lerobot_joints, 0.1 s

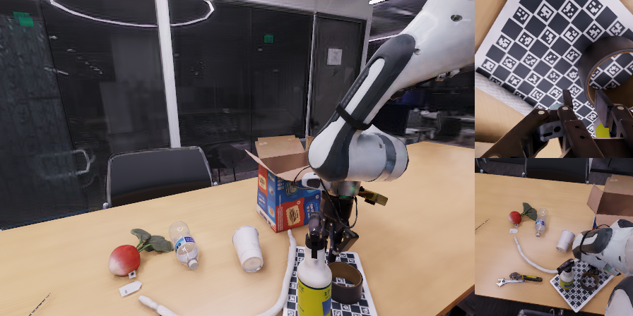R joints -2 7 4 -149 18 152 -104, 423 31 87, -5 13 -99, -100 2 6, 31. Camera 56 434 501, 88 -38 -29, -40 -92 -2
{"j1.pos": -1.7, "j2.pos": 7.2, "j3.pos": 3.9, "j4.pos": -148.8, "j5.pos": 17.9, "j6.pos": 152.4, "j7.pos": -103.6, "grip.pos": 35}

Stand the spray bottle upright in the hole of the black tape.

{"j1.pos": 0.3, "j2.pos": -6.6, "j3.pos": 4.7, "j4.pos": -151.2, "j5.pos": 11.8, "j6.pos": 141.9, "j7.pos": -101.5, "grip.pos": 42}
